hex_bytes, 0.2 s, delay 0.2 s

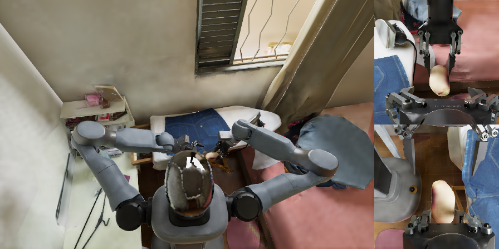R 173 1115 512, -32 95 -5, -15 0 99, 46. L 109 1083 503, 74 67 9, 11 0 -99, 103. Camera 1485, 0 83 55, 100 0 0

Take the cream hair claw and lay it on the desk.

800800800800800800FFF80A8048748037E2806467
